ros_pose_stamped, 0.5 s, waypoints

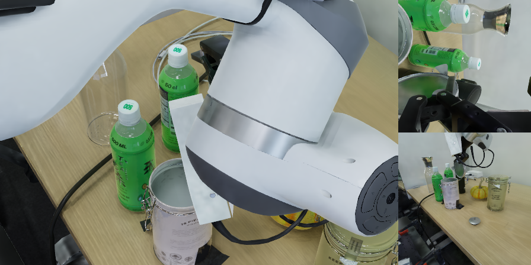R 449 48 278, 12 90 -41, 5 41 91, 88. Camera 121 -404 788, 40 56 -73, 82 -58 0
pose: {position: {x: 0.4489, y: 0.0479, z: 0.2783}, orientation: {x: 0.053, y: 0.839, z: 0.540, w: 0.038}}
gripper: {position: 0.0876}

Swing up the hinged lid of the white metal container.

pose: {position: {x: 0.4440, y: 0.0329, z: 0.2871}, orientation: {x: 0.056, y: 0.842, z: 0.536, w: 0.035}}
